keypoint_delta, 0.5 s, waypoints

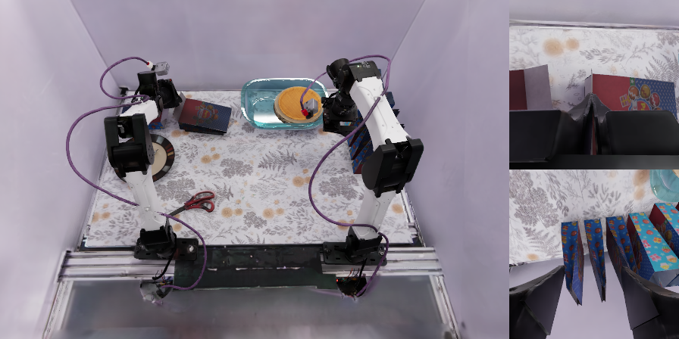R 305 726 580, 4 99 14, 5 -14 99, 70. L -284 832 790, 25 51 82, 95 -28 -12, 2. Camera 942, 1 87 49, 100 -1 0

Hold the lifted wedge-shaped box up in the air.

R500500500500501496500499505 L514426495495512494503509492
